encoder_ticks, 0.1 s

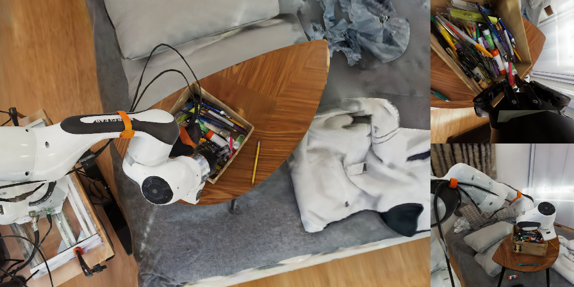R joints -13 -5 -13 -132 44 150 33, 563 -219 113, 56 13 -82, 83 -7 56, 18. Camera 455 -373 1290, 8 16 -98, 88 -48 0
1904,1988,1905,543,2551,3753,2424,18

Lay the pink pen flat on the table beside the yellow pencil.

1919,2033,1912,557,2588,3797,2399,18
